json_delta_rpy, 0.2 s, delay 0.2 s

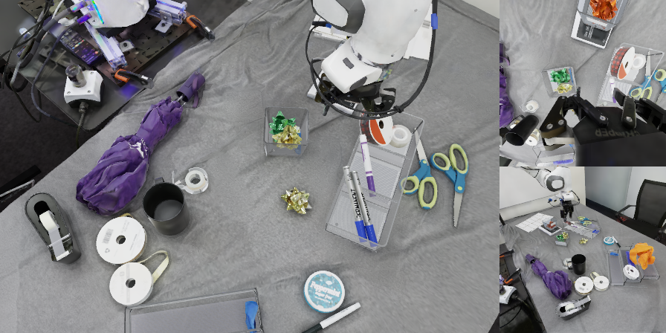R 655 62 141, -6 -1 -100, 88 46 -6, 77. Camera 832 -431 847, -31 34 -89, 75 66 0

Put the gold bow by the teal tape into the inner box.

{"arm": {"position": {"x": 3.2, "y": -21.4, "z": 0.0}, "rotation": {"roll": 0.2, "pitch": -0.1, "yaw": 1.9}, "grip": 0.87}}
